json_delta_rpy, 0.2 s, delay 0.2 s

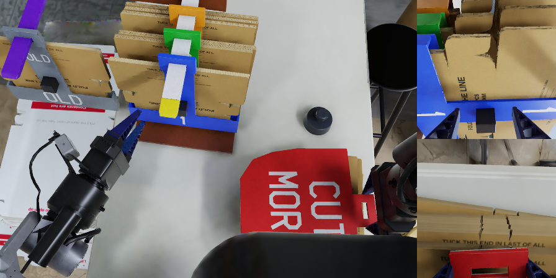R 284 -266 100, 0 0 -100, -100 -1 0, 64. L 444 185 141, 90 -44 -3, 4 1 100, 49. Camera 121 38 891, 36 1 -93, 3 -100 0

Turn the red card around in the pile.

{"right": {"position": {"x": 4.6, "y": 2.4, "z": 1.4}, "rotation": {"roll": 0.0, "pitch": 0.1, "yaw": 5.1}, "grip": 0.38}, "left": {"position": {"x": 3.0, "y": 26.1, "z": 1.0}, "rotation": {"roll": 0.3, "pitch": 0.1, "yaw": 0.5}}}
